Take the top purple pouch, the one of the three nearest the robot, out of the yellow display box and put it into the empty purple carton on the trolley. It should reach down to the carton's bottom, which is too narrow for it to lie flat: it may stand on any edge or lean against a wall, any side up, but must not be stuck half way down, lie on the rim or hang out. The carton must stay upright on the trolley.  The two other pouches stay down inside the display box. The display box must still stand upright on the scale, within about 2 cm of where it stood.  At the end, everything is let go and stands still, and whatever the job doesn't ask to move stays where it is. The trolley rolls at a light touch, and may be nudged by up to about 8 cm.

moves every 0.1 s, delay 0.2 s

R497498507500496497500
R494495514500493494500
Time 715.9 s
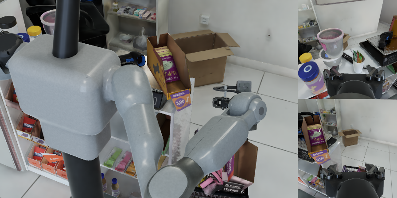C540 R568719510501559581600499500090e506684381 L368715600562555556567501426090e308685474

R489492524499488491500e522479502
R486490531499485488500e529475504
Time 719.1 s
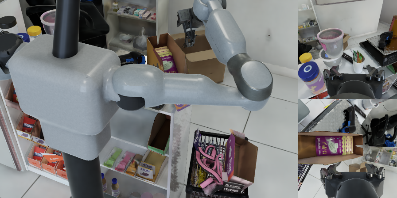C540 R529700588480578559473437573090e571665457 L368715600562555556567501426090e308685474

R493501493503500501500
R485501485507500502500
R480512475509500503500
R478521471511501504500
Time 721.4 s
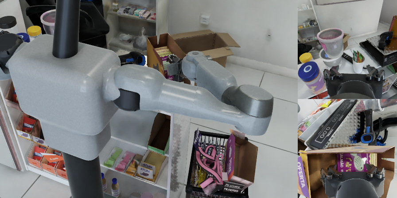C540 R518737580476565572478424561090e568670439 L368715600562555556567501426090e308685474

R496496507
R498494506
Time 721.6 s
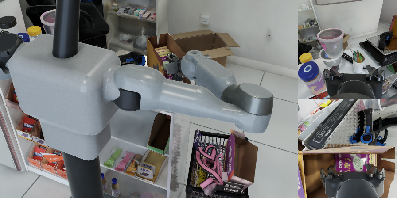C540 R517738581476565572478424561090e568670441 L368715600562555556567501426090e308685474

R498491507
R498496506
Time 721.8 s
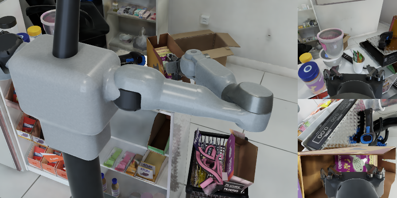C540 R517738582476566572478425562090e569671442 L368715600562555556567501426090e308685474

R499501506
R499504505
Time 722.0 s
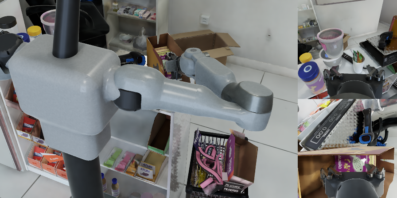C540 R516737583476566572478424562090e569671443 L368715600562555556567501426090e308685474

R498506505
R497504506
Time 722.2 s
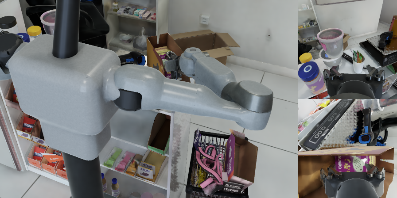C540 R516737584476565572478424561090e569671444 L368715600562555556567501426090e308685474

R497502507
R498501506
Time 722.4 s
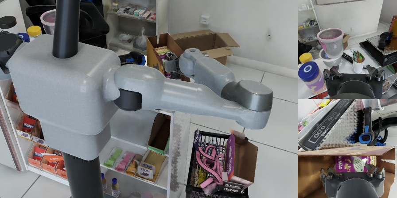C540 R516738585476565572478424561090e569671446 L368715600562555556567501426090e308685474

R498500505
R499499503
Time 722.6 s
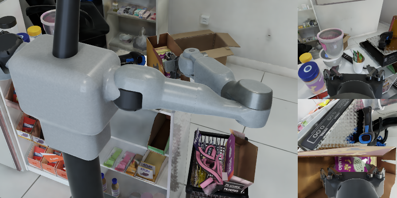C540 R515739586476565572478424561090e570672447 L368715600562555556567501426090e308685474

hold
hold
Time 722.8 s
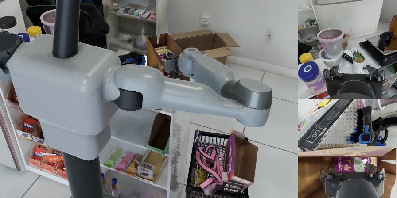C540 R515739587476565572478424561090e570672448 L368715600562555556567501426090e308685474

hold
R501495496501500501491
R504491491501500500491
R505488492500501500482
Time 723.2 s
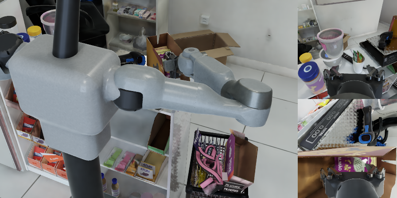C540 R515739587476565572478424561089e570672448 L368715600562555556567501426090e308685474

R504486495500501500482
R502484497501500500482
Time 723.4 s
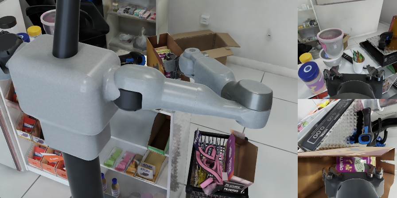C540 R515737585476565572478424561081e569671446 L368715600562555556567501426090e308685474

R502484497501500500482
R503484498501500500482
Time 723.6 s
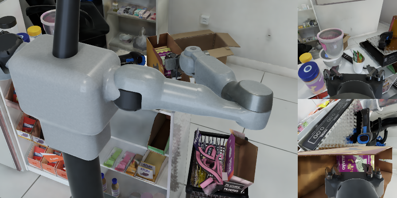C540 R516735584476565572478424562069e569671444 L368715600562555556567501426090e308685474

R502485499501500499482
R502485499501501499482
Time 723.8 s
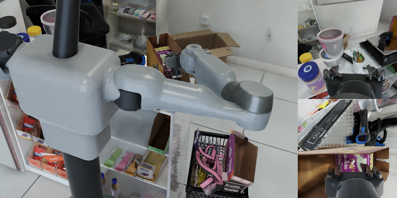C540 R516732584475565572479424561057e569670443 L368715600562555556567501426090e308685474

R501485499500500500482
R502484500500500500482
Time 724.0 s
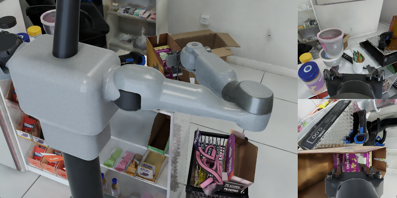C540 R516730583476565572478424561045e569670442 L368715600562555556567501426090e308685474

R503481503501501500482
R502473505501501500482
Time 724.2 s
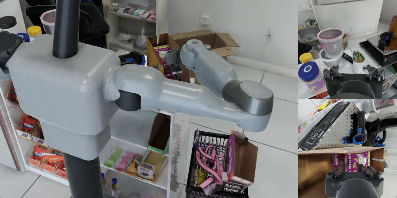C540 R516727583476565572478424562033e568670442 L368715600562555556567501426090e308685474

R500466506501500500484
R500457506502500499487
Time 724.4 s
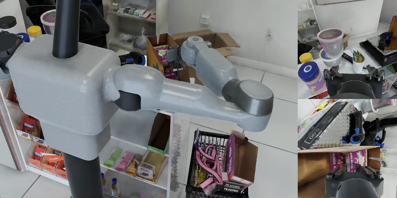C540 R516724583476565572479424562022e569669442 L368715600562555556567501426090e308685474

R501453505502500499488
R501451502502500499493
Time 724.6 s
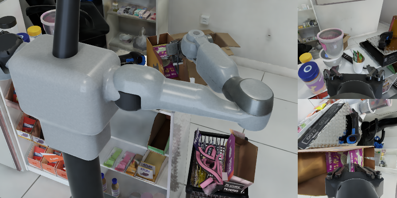C540 R516718584476566571479425562017e569669442 L368715600562555556567501426090e308685474

R502453500501500499493
R502459499502500500493
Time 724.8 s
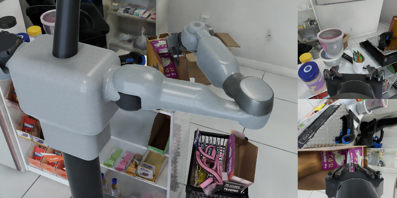C540 R516709584476566572479425562016e569668443 L368715600562555556567501426090e308685474

R501465500
R500478498
